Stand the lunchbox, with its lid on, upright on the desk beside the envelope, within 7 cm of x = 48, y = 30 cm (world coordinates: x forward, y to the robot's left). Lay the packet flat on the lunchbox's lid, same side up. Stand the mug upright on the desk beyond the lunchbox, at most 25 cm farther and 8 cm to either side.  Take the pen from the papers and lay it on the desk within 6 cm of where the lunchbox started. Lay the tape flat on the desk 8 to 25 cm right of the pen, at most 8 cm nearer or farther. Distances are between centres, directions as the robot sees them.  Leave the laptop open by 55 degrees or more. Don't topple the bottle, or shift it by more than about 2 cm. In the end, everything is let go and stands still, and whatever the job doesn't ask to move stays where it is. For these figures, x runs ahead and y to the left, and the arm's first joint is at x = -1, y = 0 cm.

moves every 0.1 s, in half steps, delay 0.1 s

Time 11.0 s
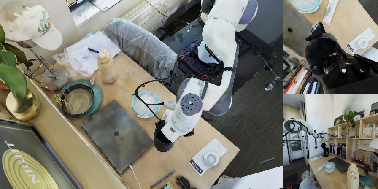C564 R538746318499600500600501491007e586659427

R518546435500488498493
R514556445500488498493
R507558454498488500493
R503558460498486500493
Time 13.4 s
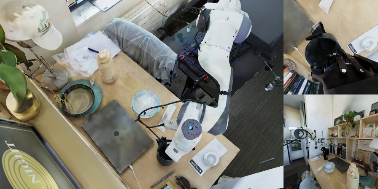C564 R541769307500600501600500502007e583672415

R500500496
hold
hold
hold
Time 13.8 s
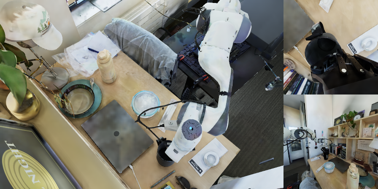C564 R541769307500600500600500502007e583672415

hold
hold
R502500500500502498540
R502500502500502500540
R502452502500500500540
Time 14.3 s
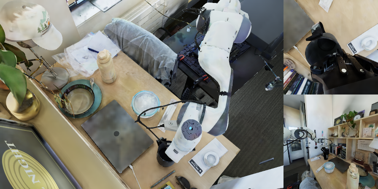C564 R541768306500600500600500502013e583672415

R502406504502500500540
R504398534502506500540
R508406569504510498540
R510432593506514498533
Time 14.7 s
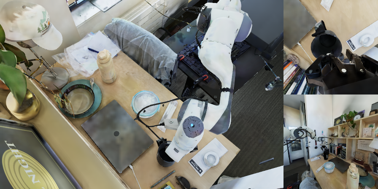C564 R540758305499600498600501502047e584670417

R512468619508516499525
R515494633508518497516
R517510639506520498508
R516512615502516498500
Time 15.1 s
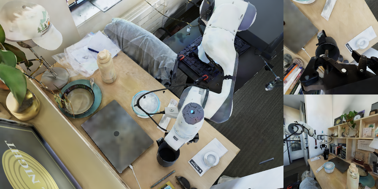C564 R540752315500600500600500497076e586661424

R516514615502516500500
R518516617500516500500
R518518623500518502500
R517514607500514502500
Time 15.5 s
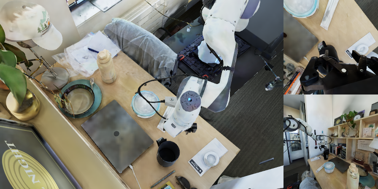C564 R540754328501600500600499491076e588654433

R517512609500514500500
R519512611500516500500
R516514619498516502500
R515512603498514502500
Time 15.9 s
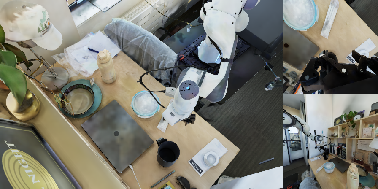C564 R541757341501600501599499486076e591648440

R517512607498514502500
R519512609498516502500
R518514615498516502500
R518510599498514502500
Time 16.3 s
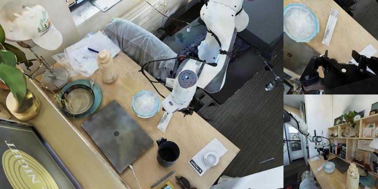C564 R541759351501600501598500482076e593644447

R518518599498516502500
R518528599498516502500
R517538605500518502500
R516534589500516502500
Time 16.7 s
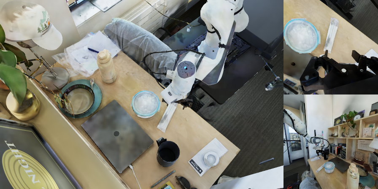C564 R541763365501600501597499476076e596641455

R517544581498516502500
R515554573498516502500
R515568573498518502500
R514556563500516502500
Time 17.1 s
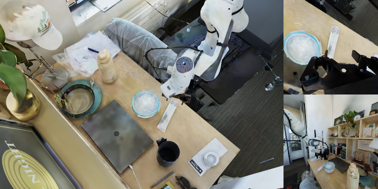C564 R542770375501600501595499470076e597640458

R513564551500516502500
R509572541500516502500
R508588537500518502500
R506578532500514500500
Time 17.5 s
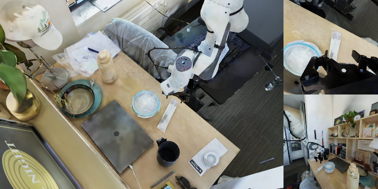C564 R543779381500600500593500464076e595641457

R506584526500514500500
R505580518500514500500
R505576514500514500500
R505570512500512500500
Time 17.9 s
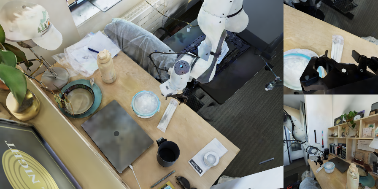C564 R543790384500600500591500460076e592643451

R505556512500510500500
R505546510500508500500
R505536508500506500500
R506530506
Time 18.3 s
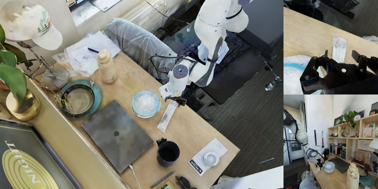C564 R543799385501600500590500456076e588647445

R506526504
R506524502
R506524502
R506524500
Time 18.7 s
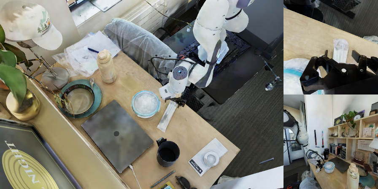C564 R543803385500600501590500456076e586648443

R506520500
R506514500
R508508501
R508504499
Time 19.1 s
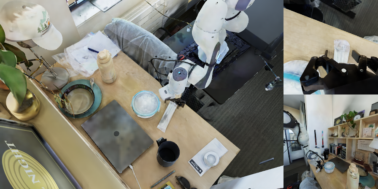C564 R543805385500600501590500456076e585650441

R508502499
R508502501
R506502502
R504502502
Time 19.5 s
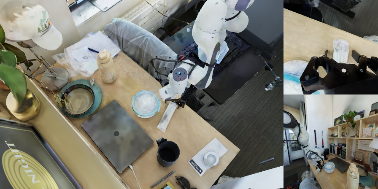C564 R543806385501600500589500455076e585650441

R504502504
R502500504
R502500504
hold
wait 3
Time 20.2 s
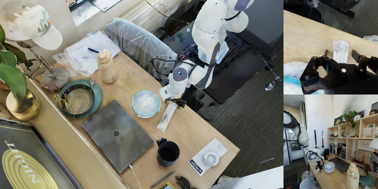C564 R544806385501600500589500454076e585650441

hold
R500498500500500502460
R500498500500500502460
R500498500500500500460
R502498500500500500460
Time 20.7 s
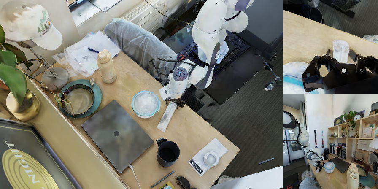C564 R544806385500600500589500454064e585650441

R502498500500500500460
R504500502502500500460
R504500502502500500460
R504500502502500500460
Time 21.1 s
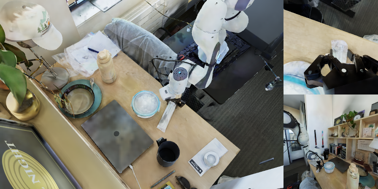C564 R543806385500600500589500454048e585650441

hold
hold
R502502504
R500502504
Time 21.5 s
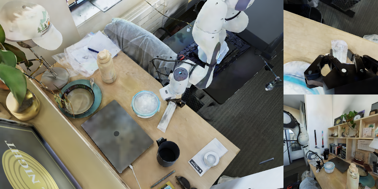C564 R544806385500600500589500454048e585650441

R504460502
R510416499
R508376499
R504344498
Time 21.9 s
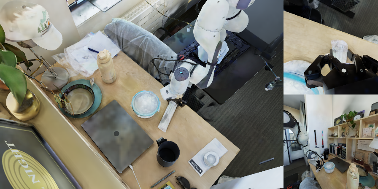C564 R545804385500600501589500454048e586649442

R498332504498508500490
R495332510498514500490
R475344516498524500490
R455358519498532500490
